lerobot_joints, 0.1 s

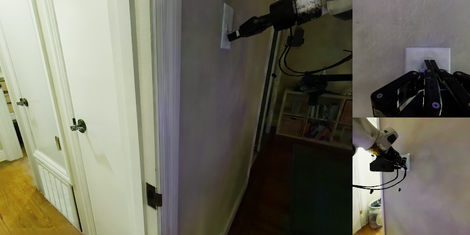R joints 85 -39 -75 -134 40 203 -72, 674 -58 307, 92 16 -35, -18 98 0, 0. Camera 394 517 236, 64 -70 -32, -74 -67 1
{"j1.pos": 84.6, "j2.pos": -38.9, "j3.pos": -75.0, "j4.pos": -134.0, "j5.pos": 39.7, "j6.pos": 202.9, "j7.pos": -71.6, "grip.pos": 0}

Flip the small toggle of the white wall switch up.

{"j1.pos": 84.2, "j2.pos": -35.9, "j3.pos": -74.8, "j4.pos": -132.5, "j5.pos": 41.7, "j6.pos": 201.2, "j7.pos": -70.7, "grip.pos": 0}
